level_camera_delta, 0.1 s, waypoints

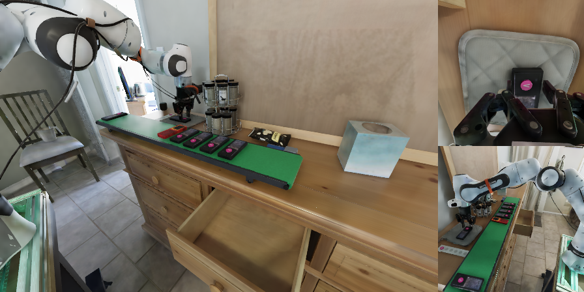R -202 297 918, -9 99 6, -55 0 -84, 55. Camera 335, -2 47 88, 100 4 0

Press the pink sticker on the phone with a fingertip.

R498499499500500500525
